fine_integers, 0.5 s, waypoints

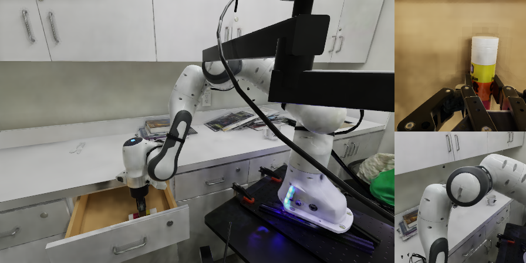R 449 412 -142, 0 0 -100, -95 32 -1, 29. Camera -173 636 466, 71 -61 -34, -65 -76 0
44897,41173,-14207,-18268,25526,-72,2939

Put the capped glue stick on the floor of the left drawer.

44605,41073,-13855,-18325,25606,-35,4429
